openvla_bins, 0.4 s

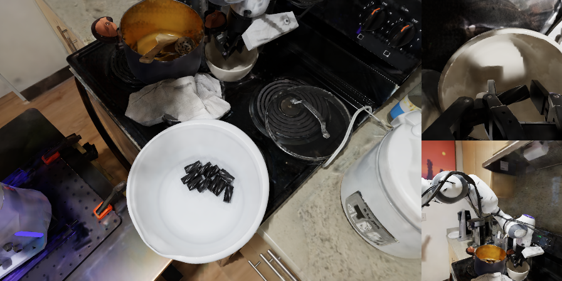R 60 -245 769, -12 35 93, -84 47 -28, 40. Camera 660, 0 -45 -89

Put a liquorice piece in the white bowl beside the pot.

124 138 153 128 128 129 0
